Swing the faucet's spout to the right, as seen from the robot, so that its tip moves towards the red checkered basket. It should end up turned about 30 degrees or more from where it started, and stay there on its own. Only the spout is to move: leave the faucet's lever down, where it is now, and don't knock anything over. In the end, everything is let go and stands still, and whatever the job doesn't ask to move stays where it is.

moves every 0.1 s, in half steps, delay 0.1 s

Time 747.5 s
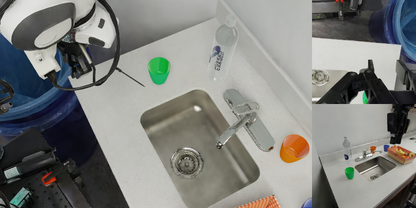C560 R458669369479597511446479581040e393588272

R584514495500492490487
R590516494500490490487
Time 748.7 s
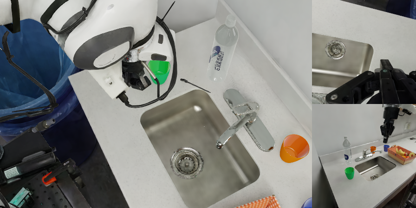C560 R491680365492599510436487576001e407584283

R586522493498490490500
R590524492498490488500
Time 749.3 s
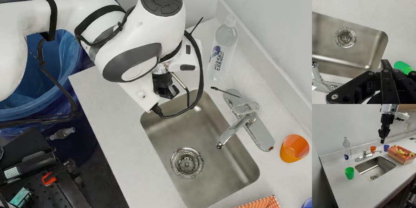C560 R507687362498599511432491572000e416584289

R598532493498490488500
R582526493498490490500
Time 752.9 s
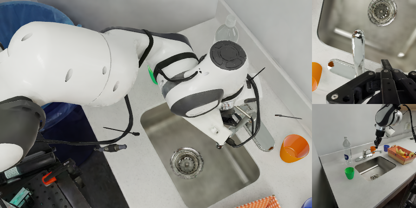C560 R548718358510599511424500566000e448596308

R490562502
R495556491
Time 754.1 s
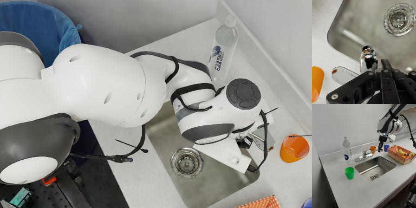C560 R558730346508599513411502546000e458602306

R560500470501450504500
R544500485501464504500
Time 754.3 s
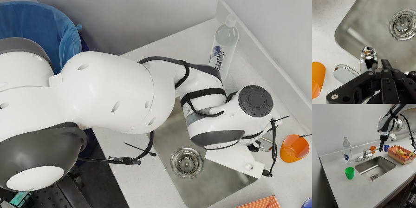C560 R562730342507599514406501535000e461604305

R543502489501468504500
R538502494501468504500
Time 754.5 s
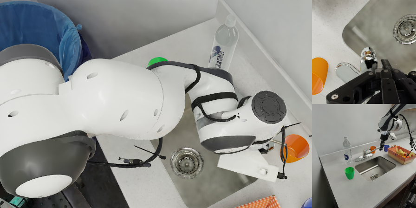C560 R566730341505599514404501527000e464606304

R538500494501470504500
R530500497501478504500
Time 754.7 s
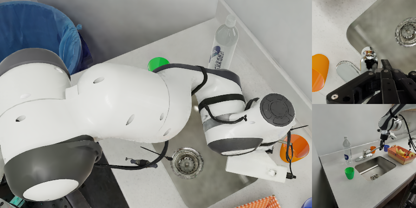C560 R568730340504599515402501519000e466607303

R526500498499480504500
R522500499499482504500
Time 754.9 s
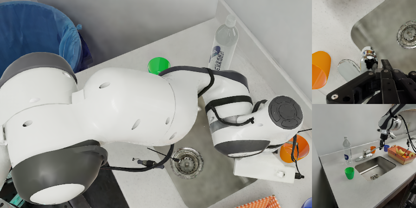C560 R570730340503599516401501515000e467609303

R520498499498482502500
R520498499498484502500
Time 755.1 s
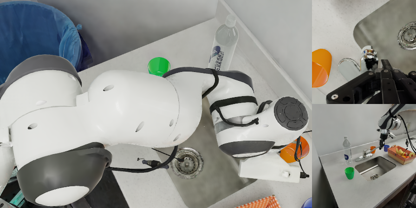C560 R572730340502599516401501510000e469610302

R520498497498484502500
R519498495496484503500
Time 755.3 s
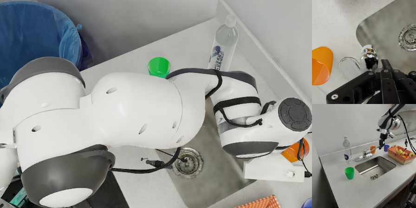C560 R573730339502599516400501507000e470611302

R517498495496486503500
R512498496496490503500
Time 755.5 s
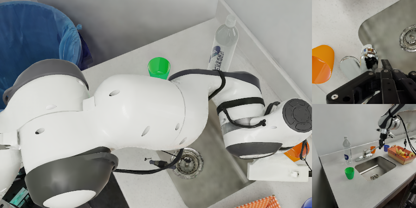C560 R575730339501599517400501504000e471612302

R508498497496492503500
R502498498496494503500
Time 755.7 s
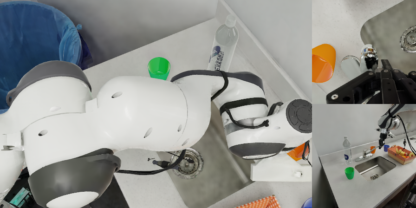C560 R576730339501599517400501502000e471613302

R500498498496496503500
R497498496496496503500
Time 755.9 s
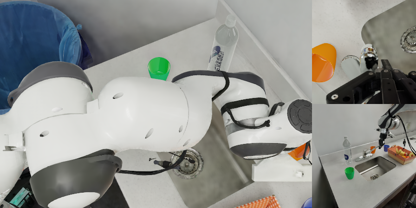C560 R576730339501599517400501502000e472613302

R497498496496498503500
R497498496
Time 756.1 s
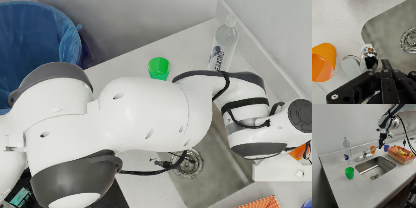C560 R576730339501599516400501501000e472613302

R497498496
hold
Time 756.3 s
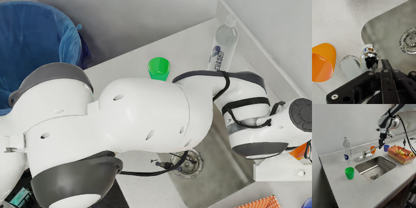C560 R576730339500599516400500500000e472613301

hold
hold
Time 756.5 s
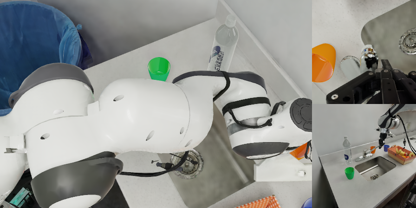C560 R576730339500599516400500500000e472613301

hold
R486478502
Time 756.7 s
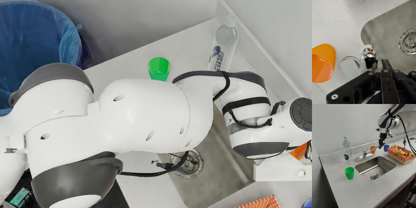C560 R576730339500599515400500500000e472613301

R476454504
R468422501
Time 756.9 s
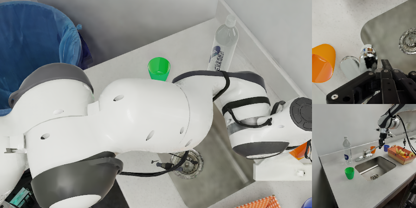C560 R576729339500599516400500501000e471613301

R459392496
R454376491498500500540
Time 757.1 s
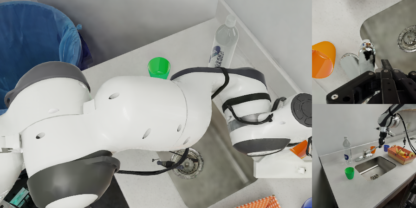C560 R575723340500599516400499501000e469610301

R450372488498500500540
R447380486498500500540
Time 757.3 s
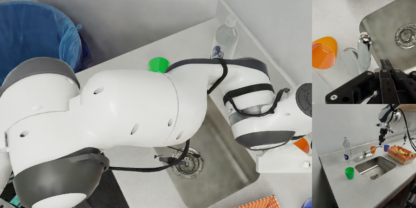C560 R574714340499599516400499501012e466607300

R449392486498500500540
R457430486500500500540
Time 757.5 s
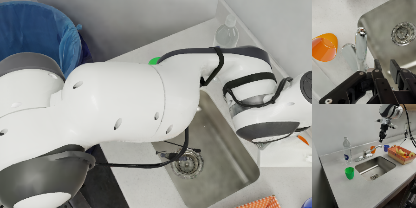C560 R572705339499599515400499501031e462603299

R466464487500500500540
R472490488500500500540
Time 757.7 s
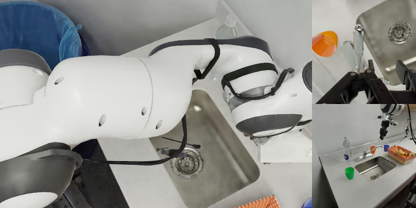C560 R571700339500599515400500500049e460601299

R476502490500500500539
R478502491500500500529
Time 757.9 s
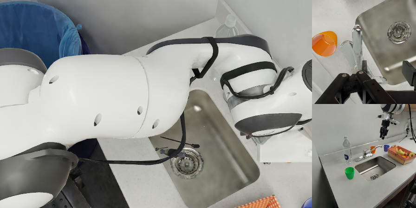C560 R570700339499599515400499501067e459601298

R481498493500500500520
R485494494500500498511
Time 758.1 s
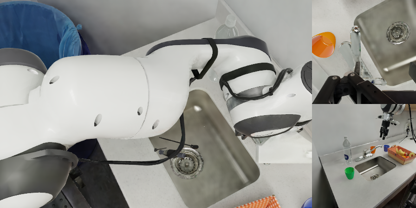C560 R569701338498599515400498501086e459601298

R489492496
R495494497
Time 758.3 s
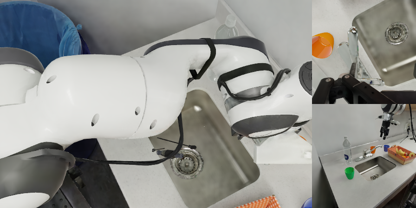C560 R567700338498599515400498501087e458600298

hold
R502502502
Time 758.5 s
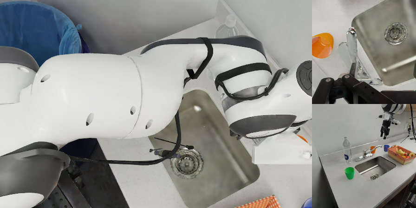C560 R567700337499599515400499501087e457599298

R505504503
R505504505
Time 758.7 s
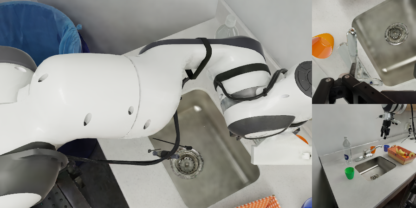C560 R567700337500599515400499501087e456599298

R505502505
R505502505
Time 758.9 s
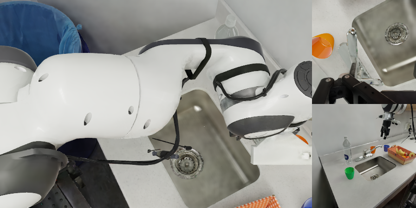C560 R567700338500599515400500501087e456599298

R505502503
R505502503
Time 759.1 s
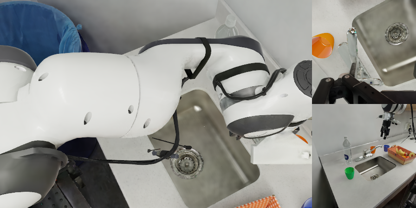C560 R567700338500599515400500501087e456599298

R504502501
R504502501
R504502501
R505502503
R505502503
R505502503
R505500503
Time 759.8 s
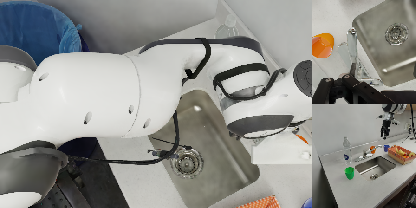C560 R567700338500599514400500501087e456599298

R505500503
R505498503
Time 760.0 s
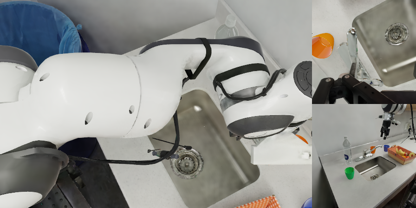C560 R567700338500599515400500501087e457599298

hold
hold
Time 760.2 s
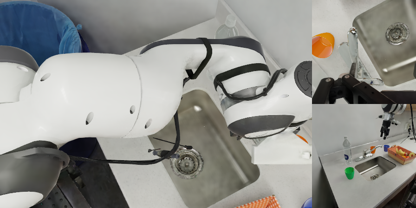C560 R568700338500599515400500501087e457599298

hold
hold
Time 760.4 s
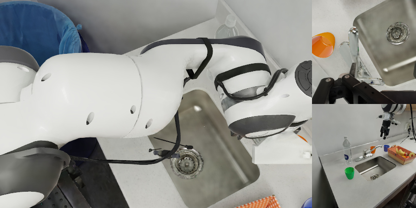C560 R568700338500599515400500501087e457599298

done
